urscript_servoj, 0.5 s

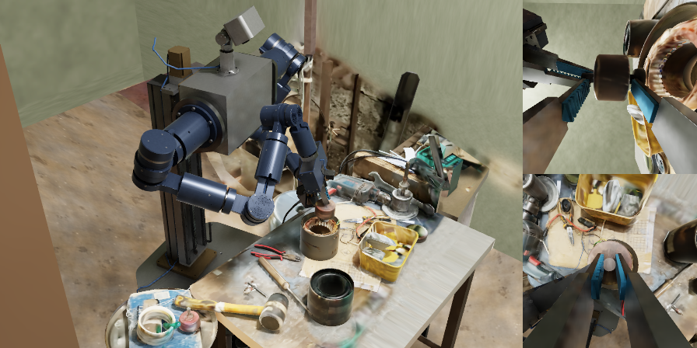R joints 160 -112 32 92 43 -122 -109, 447 -64 203, 33 13 -94, 27 -96 -4, 14. L joints -60 -104 151 -106 59 11 65, 427 -40 163, 72 -70 0, 0 -1 -100, 52. Torso joints 516. Base. Head 5 58. Camera 950 -1453 1295, -38 73 -56, 89 46 0
servoj([2.7861, -1.9584, 0.5626, 1.6003, 0.7535, -2.1207, -1.8998]) # right
rq_move(217) # right
servoj([-1.0414, -1.8228, 2.6312, -1.8527, 1.0290, 0.1898, 1.1270]) # left
rq_move(110) # left
set_torso([0.516])
set_base([0.000, 0.000, 0.0000])
set_head([0.0853, 1.0108])

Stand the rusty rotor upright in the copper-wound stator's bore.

servoj([2.7813, -1.9584, 0.5564, 1.6066, 0.7509, -2.1215, -1.8966]) # right
rq_move(255) # right
servoj([-1.0047, -1.7651, 2.6556, -1.9164, 1.0361, 0.2145, 1.1270]) # left
rq_move(175) # left
set_base([0.000, 0.000, -0.0002])
set_head([0.0832, 1.0093])
